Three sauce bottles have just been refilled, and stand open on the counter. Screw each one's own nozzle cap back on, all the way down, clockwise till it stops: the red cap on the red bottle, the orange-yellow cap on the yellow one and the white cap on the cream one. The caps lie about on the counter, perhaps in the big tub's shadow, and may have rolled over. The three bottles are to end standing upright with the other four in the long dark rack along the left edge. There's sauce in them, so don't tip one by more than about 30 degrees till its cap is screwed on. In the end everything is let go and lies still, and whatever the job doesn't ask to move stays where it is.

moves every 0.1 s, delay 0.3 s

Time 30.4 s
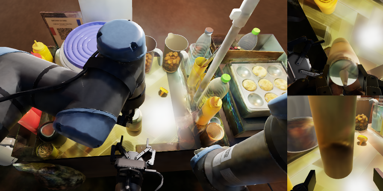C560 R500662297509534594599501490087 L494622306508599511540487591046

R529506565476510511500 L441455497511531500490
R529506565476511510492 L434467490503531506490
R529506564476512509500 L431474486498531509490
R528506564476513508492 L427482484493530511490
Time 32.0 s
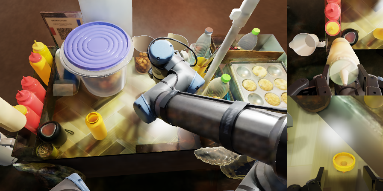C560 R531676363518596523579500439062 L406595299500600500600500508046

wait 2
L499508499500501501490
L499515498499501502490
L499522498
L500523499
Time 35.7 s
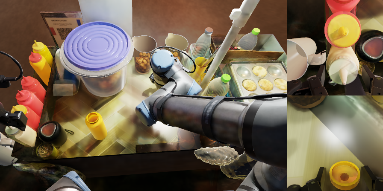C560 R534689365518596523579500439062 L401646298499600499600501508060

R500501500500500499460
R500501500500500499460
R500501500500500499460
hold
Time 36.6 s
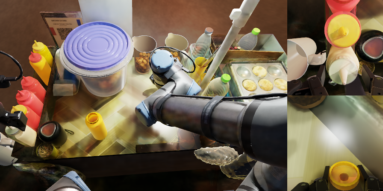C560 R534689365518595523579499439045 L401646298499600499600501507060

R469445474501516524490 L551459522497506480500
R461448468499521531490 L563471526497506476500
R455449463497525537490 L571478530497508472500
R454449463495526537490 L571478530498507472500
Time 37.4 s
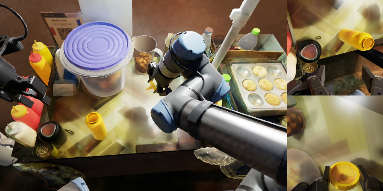C560 R512653347470593521538532413045 L436621312544589491590456497060

R455450462481519536490 L569482527500505474500
R456450462479518536490 L569487524501504476500
R465461470482513529490 L554500513501503485500
R473470476486510522490 L541509504501501493500
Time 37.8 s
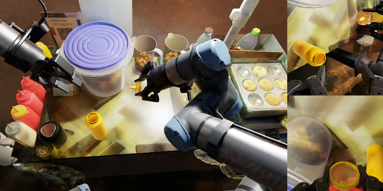C560 R498638335439577519502525403045 L458615321568572486571431491060

R487485489493504510490 L520511497
R494493494497502504490 L509504498
hold
hold
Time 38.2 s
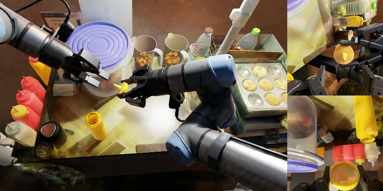C560 R486624325419556516481502402045 L477615326579559484558419489060

hold
hold
L512506498
L524513497500501499500
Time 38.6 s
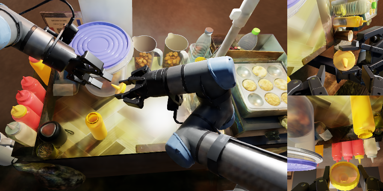C560 R485623324418555516481500402045 L478615325579559485558419489060

L529517496
L524515496
L513510497
L507504498
L501500500500500500460
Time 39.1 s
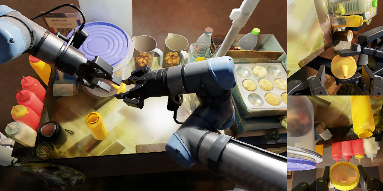C560 R485623324418555516481500402045 L485619324580558484557419488060

L501500500500500500460
L501500500500500500460
L500501500500500500460
L500501500500500500460
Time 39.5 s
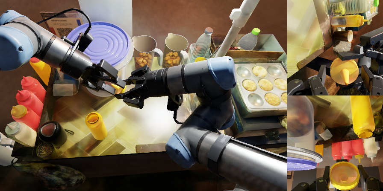C560 R485623324418555516481500402045 L488621324580558484557419488052

L500501500500500500460
R500499500500500500540
R500499500500500500540
R500499500500500500540
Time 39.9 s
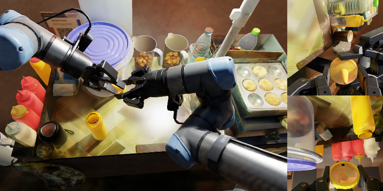C560 R485623324418556516480500402045 L488621324580558484557419488045

R500501501500500500533
R511494498500500500520 L488495499498498504490
R523486496500500500507 L476491498496496509490
R523497488500499501500 L471498490492489521490
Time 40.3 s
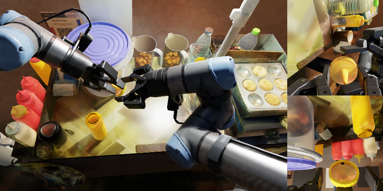C560 R485623324418555516481500402080 L488621324580558484557419488045

R514516483500497503500 L476510481490484530490
R494541479500496504500 L481519475490479536490
R482551480501496505500 L481520475491478535490
R472560480500496504500 L481520475494476534490
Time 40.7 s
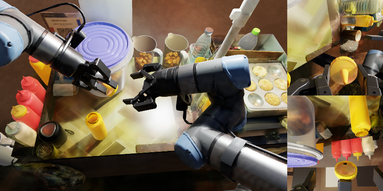C560 R491621322417554516481500402088 L480621322570570486570429498045

R472561481500496504500 L480519474496475534490
R471558483500496504500 L481519475499474534490
R471557485501497504500 L481519475501474533490
R476544492 L487523483502481523490
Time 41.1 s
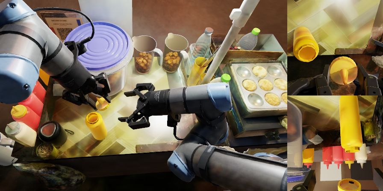C560 R485638314413549512487500401088 L473628313537593493590466527045

R481534497 L492527489502489514490
R490515501 L497520497501496505490
R496508500 L499509498
hold
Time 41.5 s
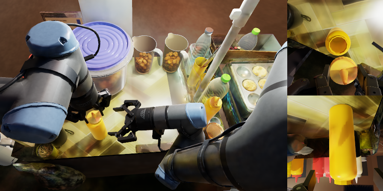C560 R475656310411545509490500400088 L467635305503600500585498552045

hold
hold
R485509501 L494505509
R469517502 L488511519
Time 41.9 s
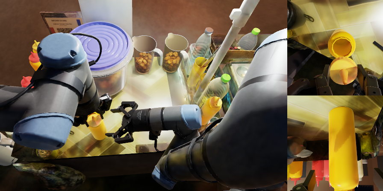C560 R473659310411545509490500400088 L466639304500600500584500554045

R459522502500500499492 L486518520
R463521502499500499492 L490520514
R478513501499500500493 L496518505
R490506501 L498515503
R500500500500500500460 L500508500
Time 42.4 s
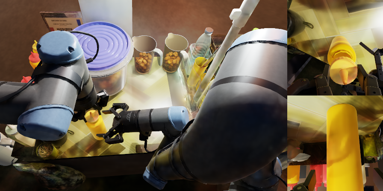C560 R461665311411546509490500400080 L463644310500600500584500554045

R501500500500500500460 L500504500
R500499500501500500460
R500499500501500500460
R500500500500500500460
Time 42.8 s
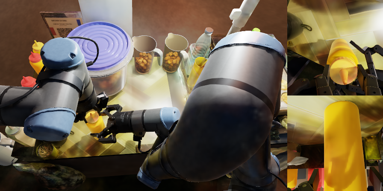C560 R459667311411546509490499400061 L462648311500600501584500554045

R500500500500500500460
R500500500500500500460
hold
L500501499499508500490
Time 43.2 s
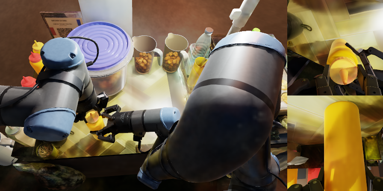C560 R459667311411545509490500400059 L462648311500600501584500554045

L500501499499516500490
L500502499499526500490
L500501500500529500490
L500502500500532500490
L500502500500532500490
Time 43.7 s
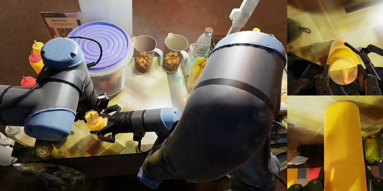C560 R459666311411545509490500400059 L462648311500600500590500544045

L500502500500532500490
L500502500500531500490
L500502500500531500490
L500503500499532500490
